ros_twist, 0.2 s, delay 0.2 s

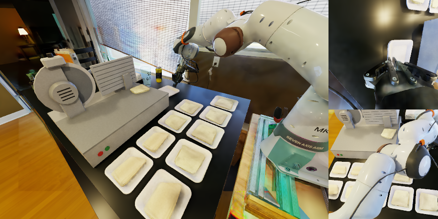R 685 -280 42, 8 47 -88, 17 86 48, 12. Camera 198 494 473, 50 -63 -59, -80 -60 -4

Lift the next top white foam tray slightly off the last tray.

twist: {linear: {x: -0.004, y: 0.000, z: 0.001}, angular: {x: 0.00, y: 0.00, z: 0.00}}
gripper: {position: 0.012}
